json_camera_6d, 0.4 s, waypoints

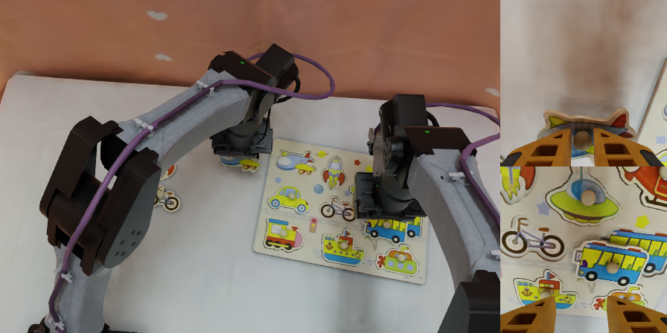R 208 71 761, 1 37 93, 100 4 -3, 31. L -20 -29 828, -6 31 95, 100 7 5, 11. Camera 813, 0 -37 -93
{"right": {"position": [0.208, 0.071, 0.761], "rotation": [0.049, -0.928, 0.369, 0.999, 0.041, -0.028], "gripper": 0.031}, "left": {"position": [-0.020, -0.029, 0.828], "rotation": [0.050, -0.948, 0.314, 0.997, 0.068, 0.046], "gripper": 0.011}}

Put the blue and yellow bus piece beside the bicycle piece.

{"right": {"position": [0.230, 0.085, 0.772], "rotation": [0.049, -0.925, 0.377, 0.999, 0.045, -0.020], "gripper": 0.031}, "left": {"position": [-0.019, -0.032, 0.824], "rotation": [0.053, -0.952, 0.303, 0.997, 0.067, 0.036], "gripper": 0.000}}
